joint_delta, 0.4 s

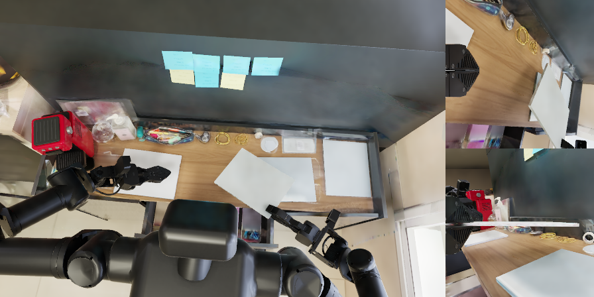R joints 69 -44 -32 -118 -115 49 34, 199 -221 121, 51 85 -13, -19 -4 -98, 4. L joints 60 85 20 -121 45 -7 -25, 309 170 92, 29 -79 -53, -93 -36 1, 0. Camera 19 -48 1214, 34 1 -94, 8 -100 2

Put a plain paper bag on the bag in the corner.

R527515476519450512504496 L519582459551518389525500
